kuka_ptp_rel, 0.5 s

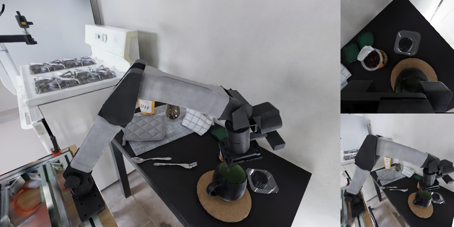R joints -38 126 110 -52 -12 1, 396 -261 118, 41 -5 -91, -55 -81 -20, 30. Camera 22 -408 539, 54 64 -55, 77 -64 1

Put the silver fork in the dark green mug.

PTP_REL {A1 3.71, A2 -7.31, A3 5.48, A4 -19.46, A5 10.63, A6 13.86}
GRIP(29.6)
